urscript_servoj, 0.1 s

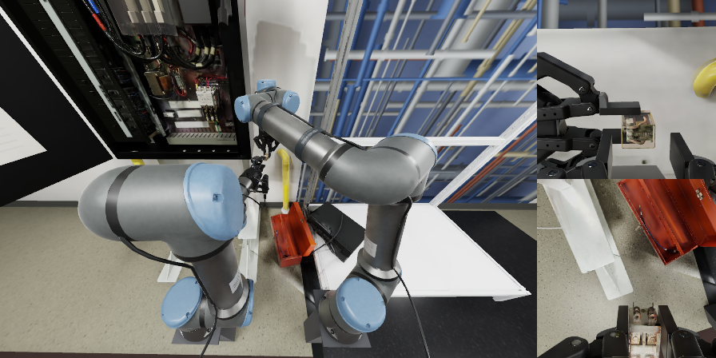R joints -52 -108 -63 -99 90 58, 566 19 959, 0 0 -100, -34 -94 0, 22. L joints -88 -96 -141 57 66 89, 510 40 950, 93 -37 -1, -1 0 -100, 42. Camera -107 3 1362, 76 1 -64, 1 -100 0
servoj([-0.9042, -1.8827, -1.1045, -1.7235, 1.5695, 1.0037]) # right
rq_move(191) # right
servoj([-1.5290, -1.6774, -2.4656, 1.0002, 1.1473, 1.5514]) # left
rq_move(132) # left

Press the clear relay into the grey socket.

rq_move(226) # right
servoj([-1.5188, -1.6976, -2.4407, 0.9953, 1.1225, 1.5515]) # left
rq_move(131) # left
